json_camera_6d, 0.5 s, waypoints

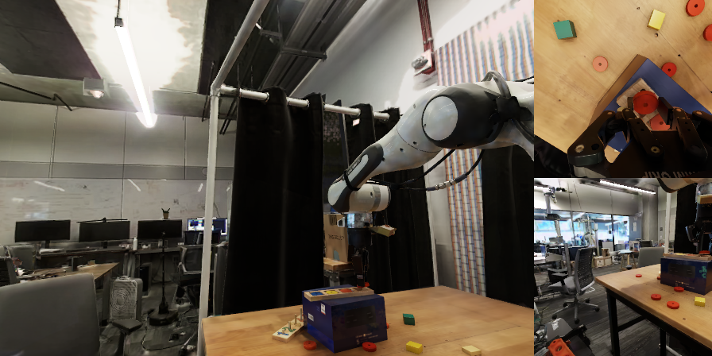R 305 331 832, 3 99 -16, -51 -13 -85, 36. Camera 370, -3 -99 15
{"arm": {"position": [0.305, 0.331, 0.832], "rotation": [0.857, -0.106, -0.504, -0.514, -0.128, -0.848], "gripper": 0.036}}

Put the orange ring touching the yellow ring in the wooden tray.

{"arm": {"position": [0.301, 0.331, 0.837], "rotation": [0.847, -0.113, -0.520, -0.531, -0.107, -0.841], "gripper": 0.000}}
